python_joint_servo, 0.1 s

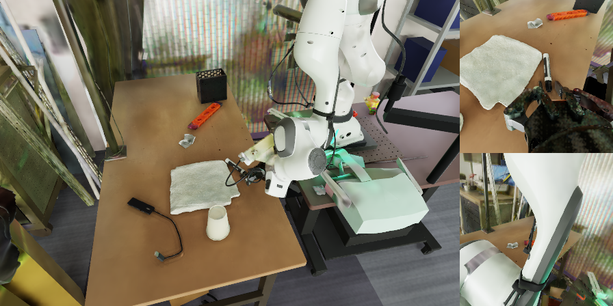R joints 25 22 19 -134 -65 121 -27, 416 204 15, 40 -59 -70, -83 -56 1, 38. Camera 599 866 764, -13 -72 -69, -98 18 0
arm.servo_j([0.442, 0.388, 0.328, -2.342, -1.134, 2.107, -0.473])
arm.gripper.move(0.038)

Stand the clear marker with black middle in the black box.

arm.gripper.move(0.034)
